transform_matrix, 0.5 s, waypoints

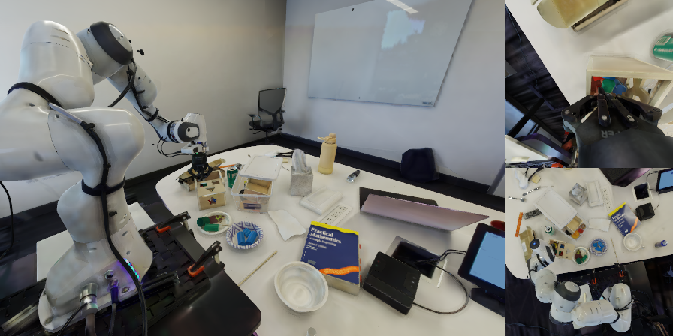R 430 347 110, -14 -13 -98, 90 -42 -7, 0. Camera 0 -485 631, 62 65 -44, 72 -70 -2
matrix: 0.405 0.904 -0.135 0.430 0.898 -0.421 -0.126 0.347 -0.171 -0.071 -0.983 0.110; gripper: 0.000

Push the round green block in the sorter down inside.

matrix: 0.417 0.903 -0.105 0.437 0.896 -0.428 -0.121 0.343 -0.154 -0.044 -0.987 0.112
